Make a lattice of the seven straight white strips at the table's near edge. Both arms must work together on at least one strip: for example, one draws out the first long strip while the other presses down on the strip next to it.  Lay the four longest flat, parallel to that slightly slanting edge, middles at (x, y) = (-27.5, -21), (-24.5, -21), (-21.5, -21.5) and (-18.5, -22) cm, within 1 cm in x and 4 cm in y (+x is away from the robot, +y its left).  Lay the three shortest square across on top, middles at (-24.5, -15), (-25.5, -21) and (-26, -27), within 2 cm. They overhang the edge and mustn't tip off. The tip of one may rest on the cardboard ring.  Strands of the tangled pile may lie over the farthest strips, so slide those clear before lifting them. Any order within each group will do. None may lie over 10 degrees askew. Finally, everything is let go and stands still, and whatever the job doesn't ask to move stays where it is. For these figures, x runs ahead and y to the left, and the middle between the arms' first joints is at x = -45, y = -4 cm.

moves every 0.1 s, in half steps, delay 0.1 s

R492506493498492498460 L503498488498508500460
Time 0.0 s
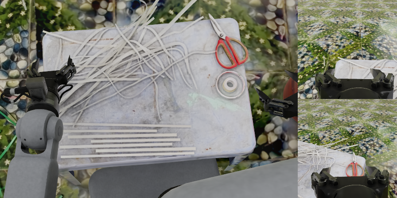C577 R573720314461559571588502547088e611665170 L430758342492558581599498511088e430709191

R485512485494486498460 L504498476496516500460
R471528466487468491460 L504494446490536501460
R458540451483452487466e595436564 L508492420486552503460e356402465
R449552440481440480477e611426593 L500488402483564509460e332364473
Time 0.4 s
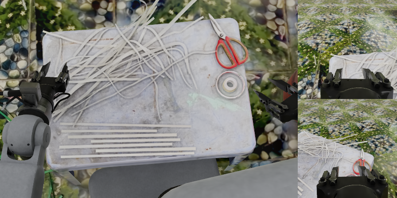C577 R568723309452564560579502562041e620660176 L433757335509562578600497492041e418701187

R441558429480434476489 L511490390479572510466
R438558427482432473500 L511490387479574512482
R437558429486432471500 L509488388483574515500
R441552435490438475500 L507488390485574517500
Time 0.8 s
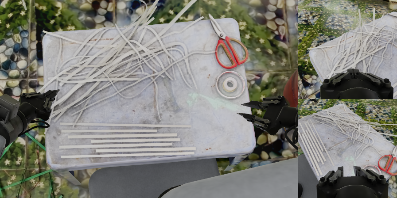C577 R556734295445579525542500591025e640648200 L436755313540572556582498443000e391674185

R446546442494442477500e544444678 L507490390487572517500
R465532459497460484500e525448644 L506488392490572519500
R478518472499476488500 L509488390490574519500
R489508485498490494500 L512486403495568518500
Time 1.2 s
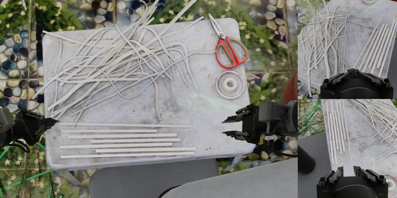C577 R547742286452587505509500600025e648639230 L438753290552582524542499409000e381657189

R494500496 L511486417499560516500
L511490439499542512500
L509494463499526508500
L503496482500512504500
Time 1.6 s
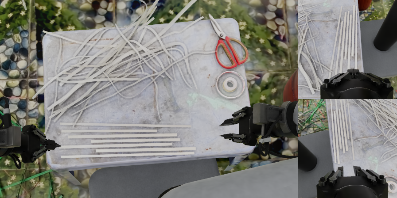C577 R546743285453588503506500600025e648637235 L440751274548587503506500400000e379651191

L500498494
hold
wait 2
R488508497500500500490 L508508501
R478514494500498498490 L518516501
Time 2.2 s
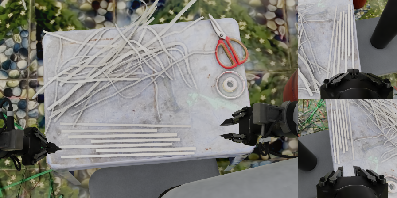C577 R546743285453588503506500600023e647635240 L440751273547588501503500400000e379652192

R451528486498496496492 L546536504
R427540480500494494500 L564552507
R401562462497490488500e354476773 L586568507
R386566447495490490500 L592576507
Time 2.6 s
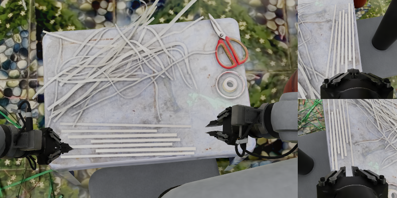C577 R535749285457590504505499600014e635622276 L449759274547588502503500400000e382662193

R385562459497492492500 L582568504
R387562463497492492500 L568556505
R386562471499494492500e332576593 L540542505
R386562473501494492500e326568573 L526532502
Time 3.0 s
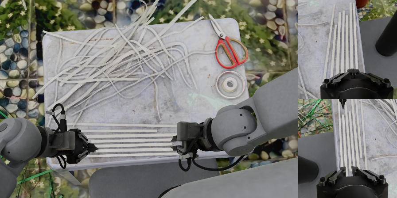C577 R512762277463593500501501600014e605636306 L464771275547588501503500400000e388676197

R401554480502494494500 L508526503
R417548481500496494500 L504524502
R447538488e402520516 L500516502
R464530495e417496515 L500506502
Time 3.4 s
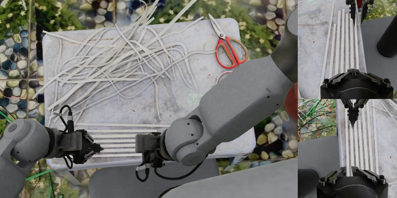C577 R494772272468595498497501600014e579648315 L466776275547588501503500400000e391680198

R490526505
R496526504
R498516498e470494504
R498506496e474488504
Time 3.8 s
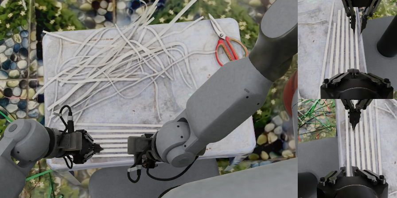C577 R491777272468595499497500600014e569648317 L466777275547588501503500400000e391680198

hold
hold
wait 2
R500506500 L502506500
R500510500 L504512500
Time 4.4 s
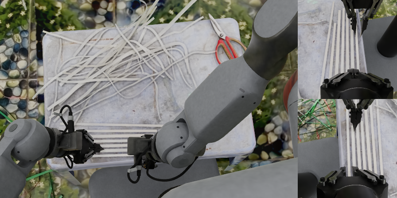C577 R491778272468595499497500600014e565646317 L466777275547588501503500400000e391680198

R500512500e474494502 L504514500
R498508498e470488504 L502510500
R500506502 L498508498
R502510502 L496508494
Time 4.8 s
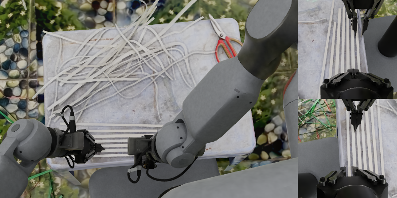C577 R491779272468595499497500600014e562646317 L466779276547588502503500400000e392681199

R500510500 L497510492
R498506498 L497508492
L496504494
L498502496
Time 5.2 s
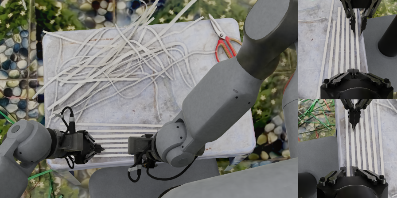C577 R491781273468595499497500600014e562646317 L466780275547588502503500400000e392681198

L498502496
L498502496
L498502496
L498502496
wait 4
R504502500 L500502500
R508504501 L498504498
R512504501 L498504498
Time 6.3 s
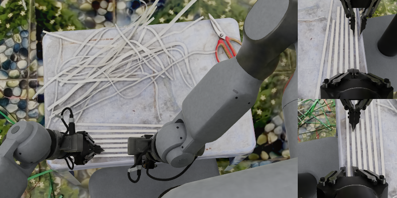C577 R491781272468595499497500600014e561646317 L466781275547588501503500400000e392681198

R514504501 L498504498
R512504501 L498504498
R510504499e492496501 L498504498
R508504499e492496501 L498504498
